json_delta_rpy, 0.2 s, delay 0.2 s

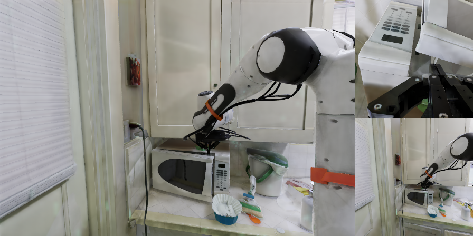R 609 -193 275, 27 -31 -91, 63 78 -8, 0. Camera -78 423 561, 85 -52 -11, -52 -85 0

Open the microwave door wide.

{"arm": {"position": {"x": 0.3, "y": -1.4, "z": -7.3}}}
